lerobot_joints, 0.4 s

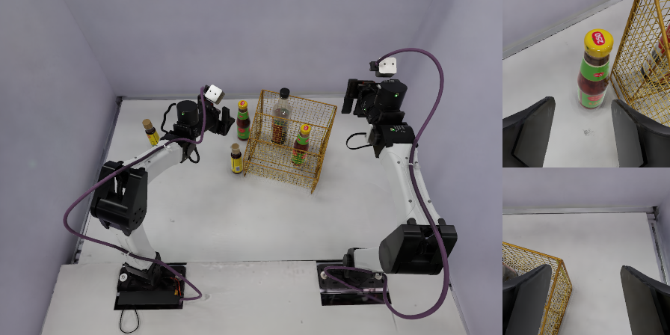R joints -3 78 77 -15 0 0, 436 -322 325, 96 -4 -29, -4 -100 1, 68. L joints -20 103 69 20 17 3, 491 84 191, 78 -58 -24, -59 -81 2, 54. Camera -168 2 950, 51 -1 -86, -1 -100 0
{"right_j1.pos": -2.9, "right_j2.pos": 78.4, "right_j3.pos": 76.8, "right_j4.pos": -15.2, "right_j5.pos": -0.1, "right_j6.pos": -0.3, "right_grip.pos": 80, "left_j1.pos": -20.1, "left_j2.pos": 102.9, "left_j3.pos": 68.8, "left_j4.pos": 19.8, "left_j5.pos": 16.9, "left_j6.pos": 2.9, "left_grip.pos": 64}

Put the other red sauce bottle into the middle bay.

{"right_j1.pos": -2.9, "right_j2.pos": 78.4, "right_j3.pos": 76.8, "right_j4.pos": -15.2, "right_j5.pos": -0.1, "right_j6.pos": -0.3, "right_grip.pos": 80, "left_j1.pos": -21.0, "left_j2.pos": 105.9, "left_j3.pos": 72.4, "left_j4.pos": 21.2, "left_j5.pos": 17.7, "left_j6.pos": 3.4, "left_grip.pos": 64}
